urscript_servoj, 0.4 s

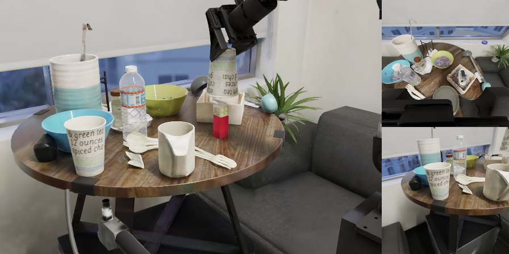R joints -5 97 86 -23 1 0, 479 -42 217, 82 -8 -56, -10 -100 0, 62. Camera -195 672 405, 70 -62 -36, -67 -74 0
servoj([-0.0836, 1.6972, 1.5026, -0.4066, 0.0107, 0.0079])
rq_move(40)

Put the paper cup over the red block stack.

servoj([-0.0852, 1.7062, 1.3733, -0.2305, 0.0047, 0.0017])
rq_move(46)
